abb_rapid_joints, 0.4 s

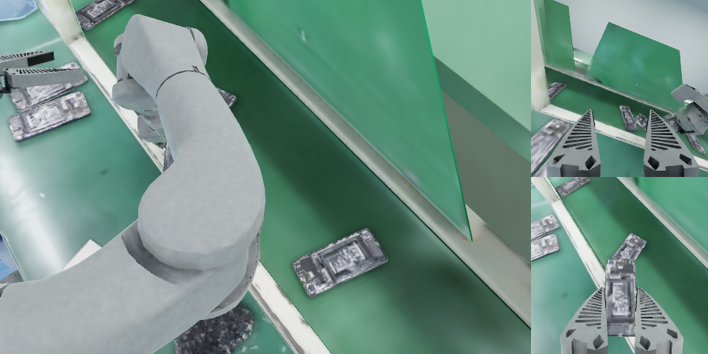R joints 34 -26 -98 -101 115 -54 -36, 461 88 76, 20 29 -94, 83 -55 0, 70. L joints 124 -14 -14 -167 -25 30 -8, 342 271 202, 92 0 -39, 14 -93 33, 119. Camera 262 -451 834, 31 43 -85, 81 -59 0
T_ROB_R: MoveAbsJ [33.7,-25.7,-97.8,-100.8,115.4,-54.5,-35.6], vmax, fine, tool0;
T_ROB_R: g_MoveTo 70.3;
T_ROB_L: MoveAbsJ [123.6,-14.3,-14.0,-167.5,-25.1,30.1,-8.1], vmax, fine, tool0;
T_ROB_L: g_MoveTo 119.3;

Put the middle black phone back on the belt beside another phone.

T_ROB_R: MoveAbsJ [31.2,-23.3,-96.4,-89.8,122.1,-50.9,-43.0], vmax, fine, tool0;
T_ROB_R: g_MoveTo 35.8;
T_ROB_L: g_MoveTo 119.1;
